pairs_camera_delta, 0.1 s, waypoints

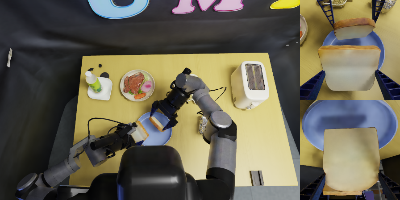R 38 118 1154, -48 67 57, 66 70 -27, 92. L -62 171 1137, 64 -16 75, 56 76 -32, 91. Camera 1247, -1 -35 -94

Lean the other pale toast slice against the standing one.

R: position x=+0 y=-1 z=+0 rotation rx=+0.1 ry=-0.1 rz=+0.3 grip=-7 | L: position x=+20 y=-3 z=+6 rotation rx=+5.1 ry=+5.0 rz=-4.6 grip=-6
